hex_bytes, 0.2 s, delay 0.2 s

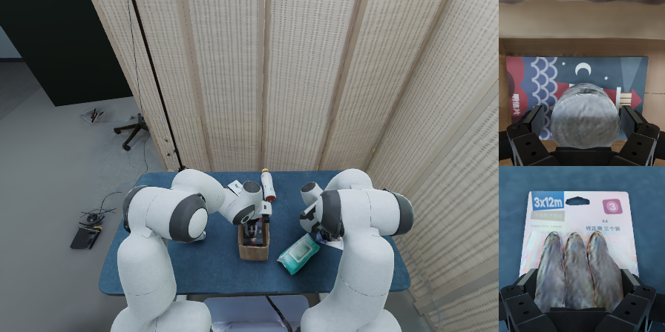R 404 1065 574, 46 87 -19, -37 0 -93, 75. L 10 1036 579, 0 100 0, 1 0 -100, 74. Camera 1085, 0 72 70, 100 0 0

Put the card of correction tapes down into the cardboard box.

7B48826CC7C97647C196E8028016A47F9807800222
